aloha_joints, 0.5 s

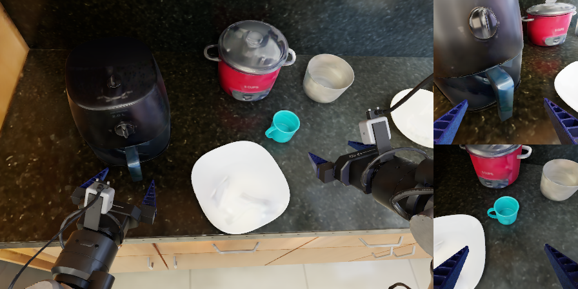R joints -17 -46 -28 -131 -61 91 -83, 436 -315 182, 76 23 -60, 28 -96 -2, 103. L joints -9 56 -40 -147 -25 60 26, 403 134 117, 93 -25 -25, -28 -96 -5, 103. Camera 147 2 741, 47 -10 -88, -5 -100 8
[-0.156, 0.970, -0.702, -2.569, -0.444, 1.044, 0.458, 1.00, -0.303, -0.808, -0.484, -2.283, -1.058, 1.583, -1.444, 1.00]

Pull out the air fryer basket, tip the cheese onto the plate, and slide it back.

[-0.165, 0.623, -0.831, -2.408, -0.835, 1.214, 0.474, 0.89, -0.286, -0.837, -0.474, -2.283, -1.071, 1.553, -1.428, 1.00]
